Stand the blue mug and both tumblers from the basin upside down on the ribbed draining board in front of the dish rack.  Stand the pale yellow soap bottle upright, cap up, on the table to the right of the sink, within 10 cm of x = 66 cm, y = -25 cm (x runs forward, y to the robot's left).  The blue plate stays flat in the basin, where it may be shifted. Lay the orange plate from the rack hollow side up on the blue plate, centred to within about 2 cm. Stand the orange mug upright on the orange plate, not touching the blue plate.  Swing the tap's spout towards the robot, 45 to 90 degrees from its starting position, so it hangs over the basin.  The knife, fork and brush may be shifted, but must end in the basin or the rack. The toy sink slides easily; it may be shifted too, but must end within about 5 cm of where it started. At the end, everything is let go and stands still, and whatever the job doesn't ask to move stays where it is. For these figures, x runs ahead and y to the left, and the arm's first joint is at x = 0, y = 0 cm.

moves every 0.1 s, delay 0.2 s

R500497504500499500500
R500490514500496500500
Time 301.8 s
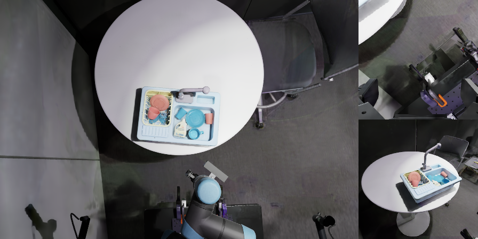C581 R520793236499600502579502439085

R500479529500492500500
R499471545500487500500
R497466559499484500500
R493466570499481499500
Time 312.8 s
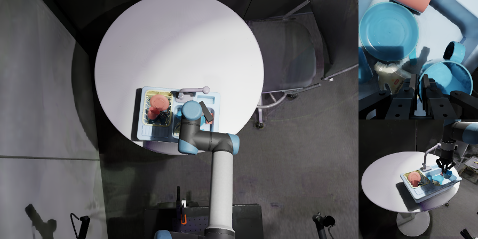C581 R511830297505600492552491415005

R393502499500451500495
R387503491499449499495
R393503485499451499495
R411503483499460499495
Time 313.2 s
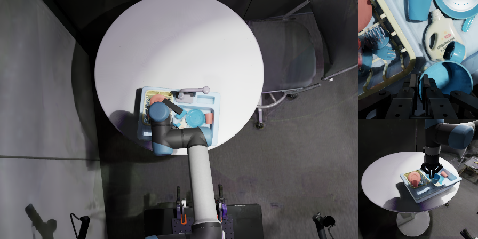C581 R479830297508600495587491452005

R442503487499474500495
R473503494500488500495
R494502499500497500495
R500502500
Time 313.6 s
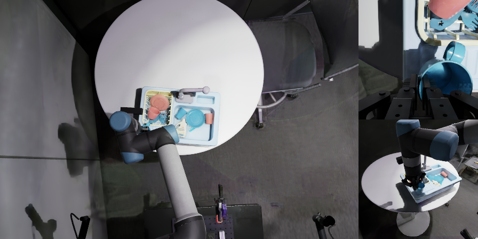C581 R450830291510599499599490495005

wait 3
R500502500
R500504500
R500504500499500499495
R500505500
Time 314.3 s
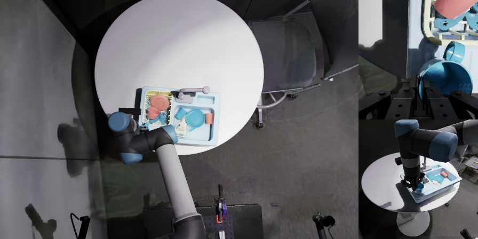C581 R449830291510599499599490497005

R500504499
R500504499
R500504499
R500504499
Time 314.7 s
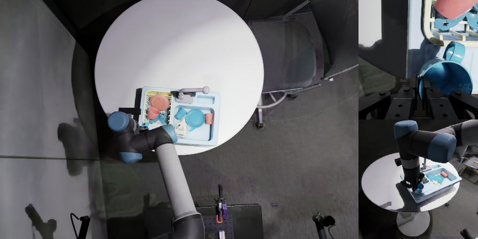C581 R449831291511599499599489497005

R500505499
R500505499499500499495
R500505499
R500505499
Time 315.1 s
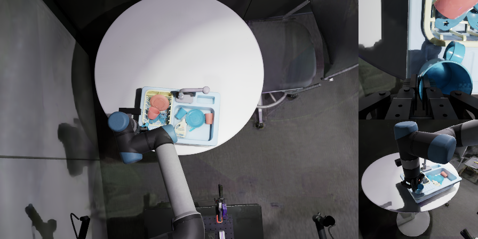C581 R449832291511599499599489497005

R499504499
R499503499
R500502499
R500502499
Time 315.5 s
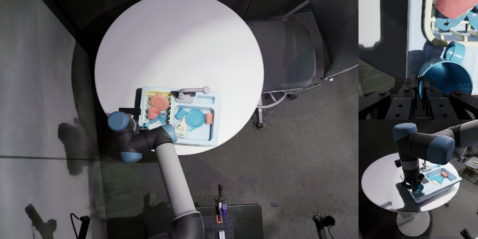C581 R449833291512599498599488497005

R500502499
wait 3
R500500500500500499540
R500500500500500499540
R500500500500500500540
R500499500500500500540
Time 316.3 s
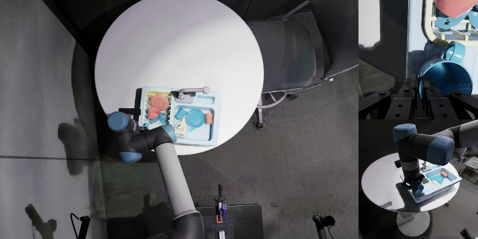C581 R449834291512599498599488497011

R498494500500500500540
R497488501500500500528
R495484501500500500516
R495483501
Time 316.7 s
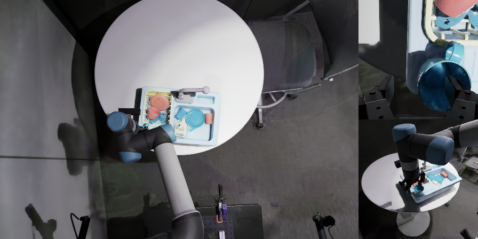C581 R449833291513599498599487497060

R495486500505503497500
R495490500509505495500
R495494500514508492500
R495496499515509490500
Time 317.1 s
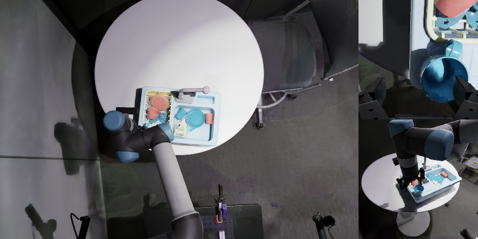C581 R447829291515599500599485495070

R496497499516510489500
R496497498516510489500
R496498499516510490500
R496500498516510490500
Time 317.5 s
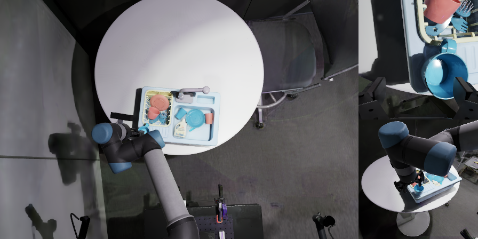C581 R446828291528595515595475480070

R496501498515510489500
R497502498515510489500
R497503498515510489500
R497503499516510489500
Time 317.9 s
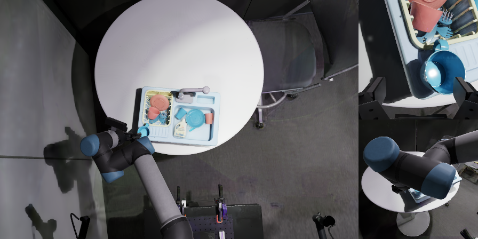C581 R445828290543586529587469463070

R497504498516510489500
R498504499516510489500
R499504499515510489500
R499504499515510489500
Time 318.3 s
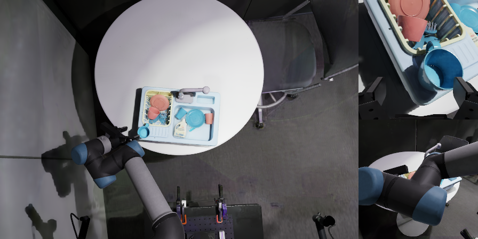C581 R444829290558572538577467446070

R499504499515510489500
R500504499516510489500
R500505499516510489500
R501506499516510490500
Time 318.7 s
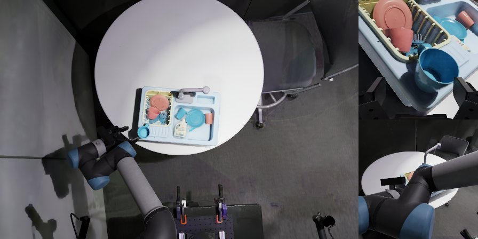C581 R444831289572555542564469430070

R500506500515509490500
R501505500513508491500
R500504500510506493500
R500503500509506494500
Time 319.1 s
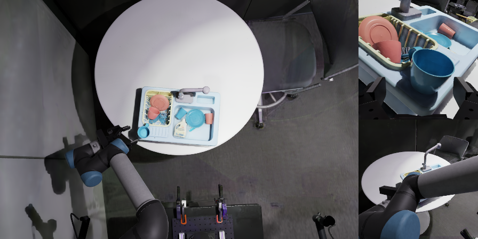C581 R444833289584536541551476418070

R500504500509505494500
R500503500509505494500
R500503500508504496500
R500502500507504496500
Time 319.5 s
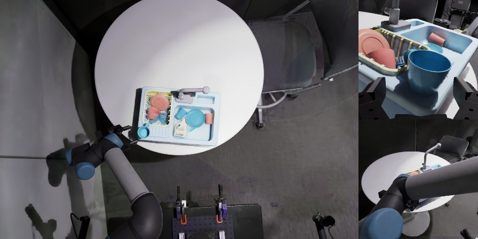C581 R445834289589524538543482412070

R500503500506504496500
R500503500506504496500
R500503500505503497500
R500502500505503497500
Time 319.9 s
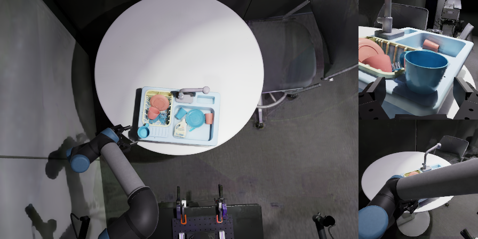C581 R445835288592516535537487408070

R500502500505503497500
R500502500505503497500
R501503500505503497500
R501503500505503496500
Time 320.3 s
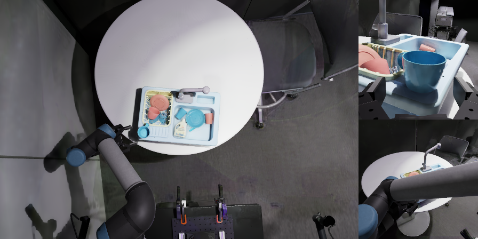C581 R445836288594510533534492406070

R501503500505504496500
R501502500505504497500
R502502500505504497500
R502502500504503498500
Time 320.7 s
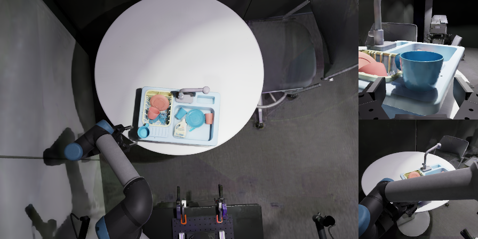C581 R445837288595503530530496405070

R501502501
hold
hold
hold
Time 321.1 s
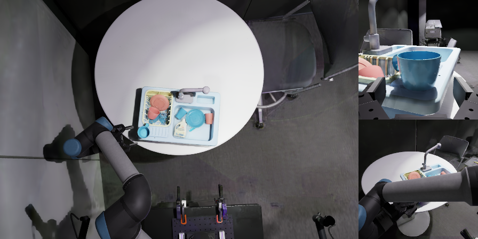C581 R446838288596500527527500404070

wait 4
R504500501
R508500502
R509499502
R508498502
R508497502
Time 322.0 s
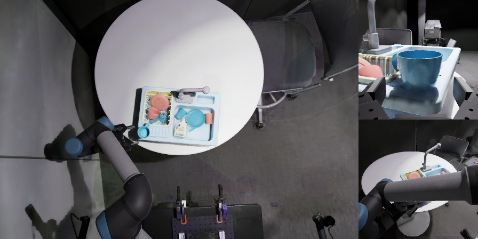C581 R447838288596500526526500404070

R508497502
R507496502
R506497502
R505496502
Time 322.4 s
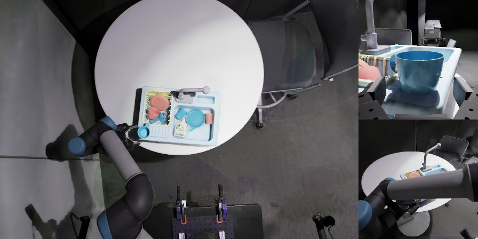C581 R450839289597500526526499403070

R505496501
R505496501
R505496501
R504496501
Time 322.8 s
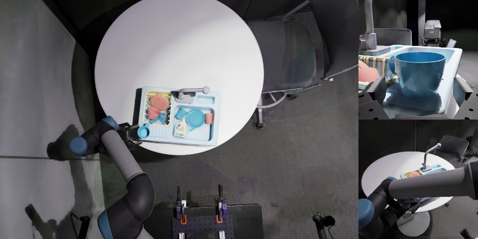C581 R452839290597500526526499403070

R503496501
R502497501
R502496501
R503496501
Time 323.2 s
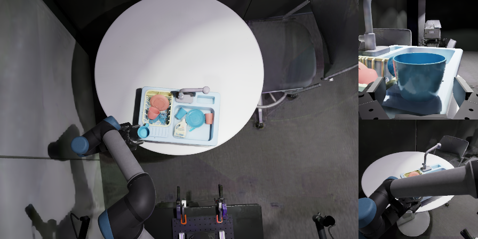C581 R453839290597500526526499403070

R503496501
R503497501
R503496500
R503496500
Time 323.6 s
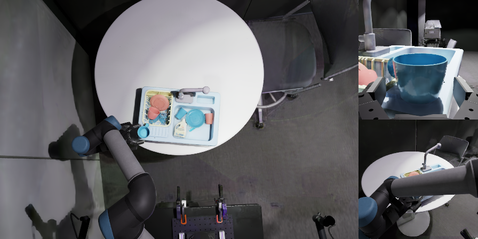C581 R454839290597500526526499403070

R503496501
R503497501
R503496501
R502496500
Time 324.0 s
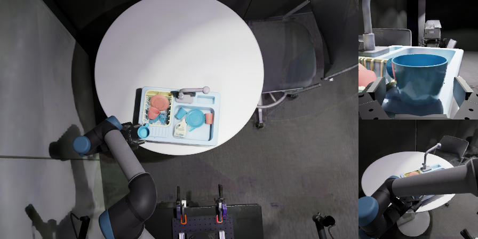C581 R455839290597500526526499403070

R501496501
R501496500
R500496500
R500496500
R500498500
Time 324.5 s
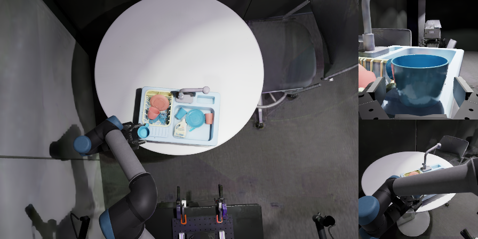C581 R456839291597500526526499403070

hold
hold
R500499500500501500460
R500499500500501500460
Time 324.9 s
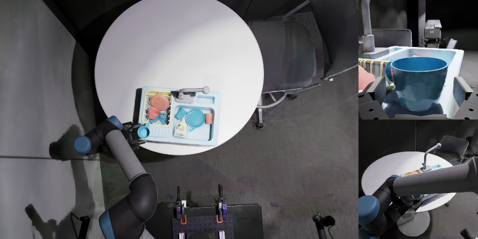C581 R456838291596500526526500404070

R500500500500500500460
R500502500500500499460
R500502500500500499460
R500502500500500500460
